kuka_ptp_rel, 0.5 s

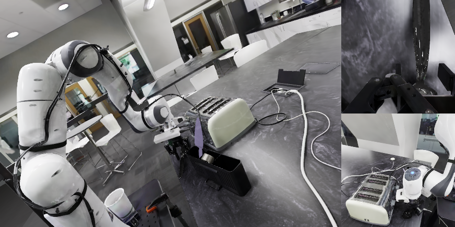R joints 26 31 12 -129 -19 149 -5, 370 307 15, -10 -15 -98, -85 53 1, 57. Camera 304 -536 522, 14 94 -30, 84 -27 -47

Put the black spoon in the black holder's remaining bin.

PTP_REL {A1 0.10, A2 -0.13, A3 -0.10, A4 -0.09, A5 -0.07, A6 0.08, A7 0.10}
GRIP(52.5)
